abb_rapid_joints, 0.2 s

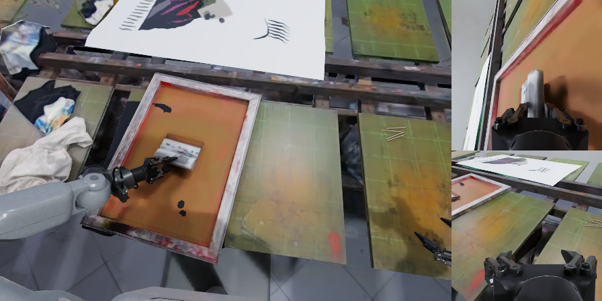R joints 55 -42 -66 96 37 -27 -80, 294 -565 197, 70 40 -59, 50 -87 0, 89. L joints 132 17 -60 -112 0 -7 -11, 470 182 45, 58 -66 -47, -55 11 -83, 31. Camera 136 -36 896, 42 4 -91, 10 -100 0
T_ROB_R: MoveAbsJ [55.2,-42.4,-65.8,95.6,36.5,-26.5,-79.7], vmax, fine, tool0;
T_ROB_R: g_MoveTo 89.4;
T_ROB_L: MoveAbsJ [132.0,17.2,-60.1,-112.3,0.1,-6.5,-10.7], vmax, fine, tool0;
T_ROB_L: g_MoveTo 31.1;

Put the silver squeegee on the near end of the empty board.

T_ROB_L: MoveAbsJ [125.7,6.5,-58.0,-119.0,3.1,-6.9,-0.4], vmax, fine, tool0;
T_ROB_L: g_MoveTo 0.0;
